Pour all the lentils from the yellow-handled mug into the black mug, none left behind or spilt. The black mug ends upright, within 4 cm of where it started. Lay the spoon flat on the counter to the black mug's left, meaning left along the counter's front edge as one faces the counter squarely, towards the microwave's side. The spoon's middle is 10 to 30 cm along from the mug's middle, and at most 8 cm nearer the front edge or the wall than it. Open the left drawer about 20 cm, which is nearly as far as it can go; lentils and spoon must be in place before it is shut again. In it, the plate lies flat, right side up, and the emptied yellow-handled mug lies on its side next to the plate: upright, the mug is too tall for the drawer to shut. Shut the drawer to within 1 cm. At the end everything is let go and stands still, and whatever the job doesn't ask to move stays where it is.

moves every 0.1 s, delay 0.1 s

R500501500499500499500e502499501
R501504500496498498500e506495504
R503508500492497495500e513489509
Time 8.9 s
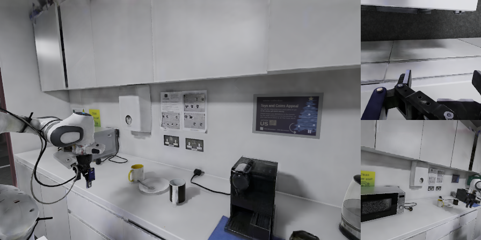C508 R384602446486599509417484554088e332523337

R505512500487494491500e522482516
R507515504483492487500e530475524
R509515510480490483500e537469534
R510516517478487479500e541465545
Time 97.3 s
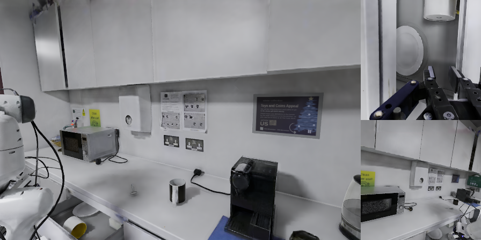C508 R306643474551576540460562433027e341508400

R472507470512500498500
R476523474509500499500
R480537481506501500500
R487539490503502501500
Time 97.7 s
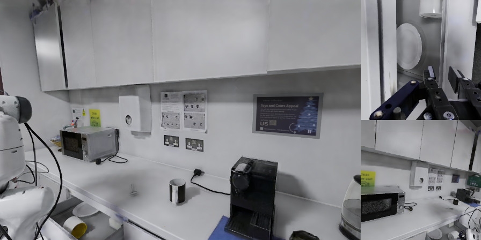C508 R300644466552569550464571440027e338509401

R492543496500503502500
R492540500499503502500
R491537502499503502500
R491533502499503502500
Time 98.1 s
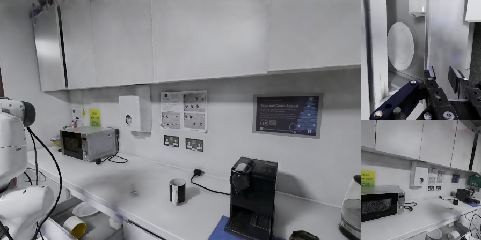C508 R300654465553569550464571440027e334513409

R490527501500503502500
R490523500500503502500
R491520500500502502500
R491519500500502502500
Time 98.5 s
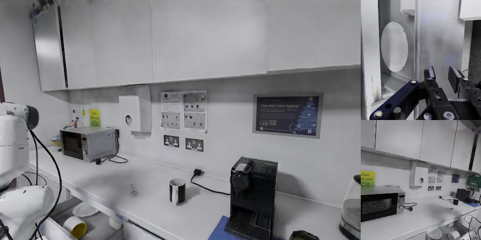C508 R300659466553569550464571440027e332516415

R492519500500502502500
R492519500500503502500
R492519500500503502500
R492516500500503502500
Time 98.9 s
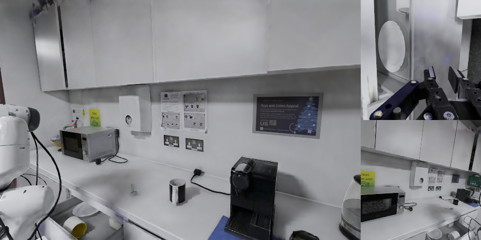C508 R300662466553569550464571440027e331518417

R492513500500502502500
R492511500
R492509499500502502500
R493509499500502502500
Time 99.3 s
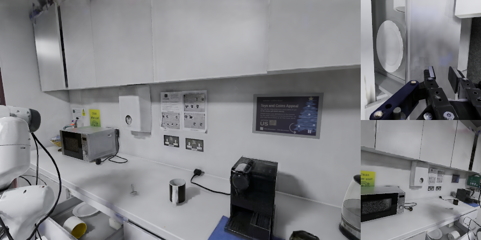C508 R300663466553569550464571440027e330519419

R493508499500502502500
R494508499
R496506499
R498504500
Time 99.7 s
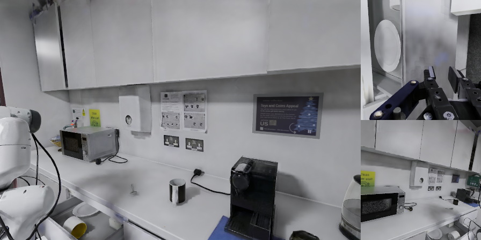C508 R298665466552570549462570440027e329520420

hold
hold
hold
R501498500
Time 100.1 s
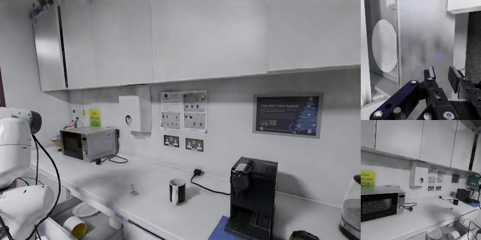C508 R298666466553570548462570440027e329521421

R501498500
R501498500
R501498500
R501498500
R501498500
R501498500
R501498500
R501498500
R501498500
R501498500
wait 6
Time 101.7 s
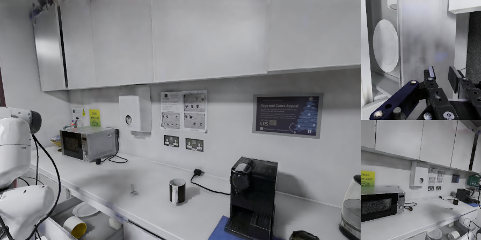C508 R298665466553570549462571440027e329520421

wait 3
R503500505
R506500511
R510500516
R512501519
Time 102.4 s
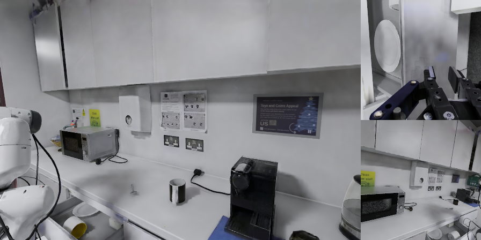C508 R299665468553569549462571441027e330520421

R517502526
R520503532
R527503542
R531502548
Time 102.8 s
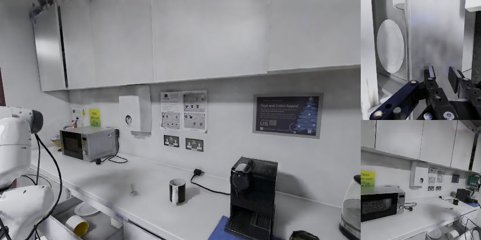C508 R303665474553569550462572442027e332520422

R527502542
R527502542
R527503542
R521503536
